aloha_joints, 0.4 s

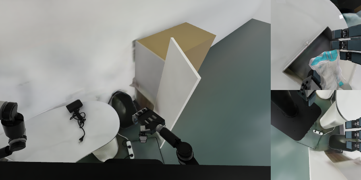R joints 85 -97 -88 -75 64 14 -85, 349 -55 168, -30 -11 -95, -95 6 30, 114, tips -111 -40 144, -161 -173 131, -136 -196 130, -109 -214 123. L joints -120 -46 -94 -43 72 -62 10, 146 850 117, 2 0 -100, -91 42 -2, 60, tips -110 55 138, -132 140 133, -94 144 136, -71 164 127. Torso joints 190. Base. Camera 42 0 956, 64 0 -77, 1 -100 2
[-2.093, -0.807, -1.645, -0.746, 1.255, -1.077, 0.180, 0.53, -0.110, 0.055, 0.138, -0.132, 0.140, 0.133, -0.094, 0.144, 0.136, -0.071, 0.164, 0.127, 1.482, -1.686, -1.536, -1.301, 1.122, 0.250, -1.486, 1.00, -0.111, -0.040, 0.144, -0.161, -0.173, 0.131, -0.136, -0.196, 0.130, -0.109, -0.214, 0.123, 0.190, 0.000, 0.000, 0.000]

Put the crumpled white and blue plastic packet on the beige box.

[-2.062, -0.779, -1.654, -0.686, 1.250, -1.060, 0.231, 0.51, -0.109, 0.056, 0.138, -0.132, 0.140, 0.132, -0.093, 0.143, 0.136, -0.071, 0.164, 0.127, 1.482, -1.686, -1.536, -1.301, 1.122, 0.250, -1.486, 1.00, -0.112, -0.040, 0.144, -0.161, -0.173, 0.131, -0.137, -0.196, 0.130, -0.109, -0.214, 0.123, 0.190, 0.000, 0.000, 0.000]
